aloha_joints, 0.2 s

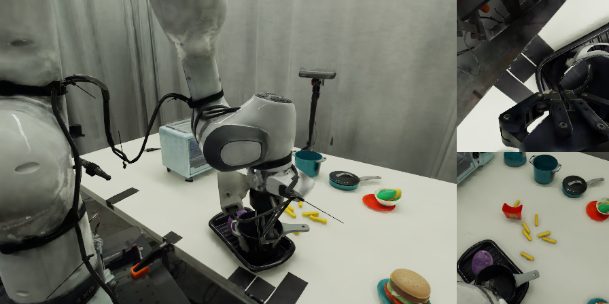R joints -7 5 -1 -160 15 167 10, 379 -61 80, 3 5 -100, 55 84 6, 4. Camera 26 -385 496, 57 73 -37, 79 -61 0
[-0.129, 0.090, -0.011, -2.789, 0.267, 2.919, 0.180, 0.05]

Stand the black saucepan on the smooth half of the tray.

[-0.128, 0.079, -0.015, -2.790, 0.257, 2.904, 0.190, 0.03]
